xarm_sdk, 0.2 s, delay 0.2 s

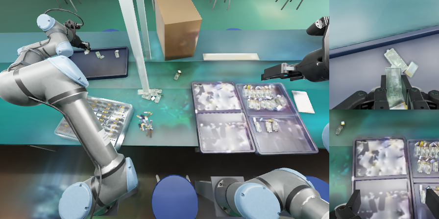R 369 -362 418, 46 0 -89, -1 -100 -1, 88. L 899 565 116, 49 -8 -87, -14 -99 1, 23. Camera 77 -2 766, 45 1 -89, 0 -100 -1
right.set_servo_cartesian([368.7, -361.8, 418.0, -179.5, -27.2, -0.7])
right.set_gripper_position(850)
left.set_servo_cartesian([899.3, 565.0, 116.2, 179.5, -29.5, -7.8])
left.set_gripper_position(220)

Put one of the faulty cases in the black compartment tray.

left.set_servo_cartesian([819.7, 454.0, 158.6, 179.5, -29.5, -9.3])
left.set_gripper_position(2)
